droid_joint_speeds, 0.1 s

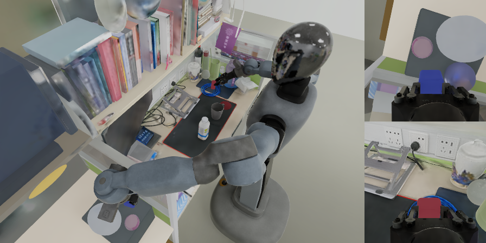R joints -84 30 42 101 48 -29 -19, 493 -412 91, 72 27 -64, 35 -94 0, 41. L joints 67 36 1 -72 124 21 -68, 358 632 284, 16 -18 -97, 95 28 10, 40. Camera 7 793 1158, 35 -54 -76, -84 -54 0

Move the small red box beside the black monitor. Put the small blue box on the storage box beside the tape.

[0.00, 0.00, 0.00, 0.00, 0.00, 0.00, 0.00, 1.00, 0.34, -0.16, -0.20, 0.03, 0.14, 0.20, 0.00, 1.00]
